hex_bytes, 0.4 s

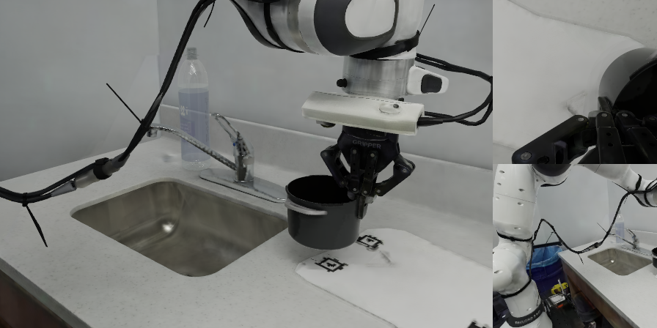R 162 275 586, -3 100 3, -85 -4 52, 3. Camera 530, 0 33 94, 100 0 0

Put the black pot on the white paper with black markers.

7A55287E1805800633FED
